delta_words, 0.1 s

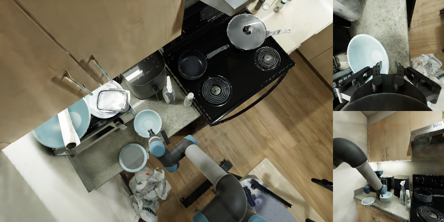R -81 1295 90, -14 94 31, 41 34 -85, 43. Camera 1371, 0 98 19, 100 0 0

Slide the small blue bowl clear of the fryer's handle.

R down 3 away 3 tipaway 0 open 1
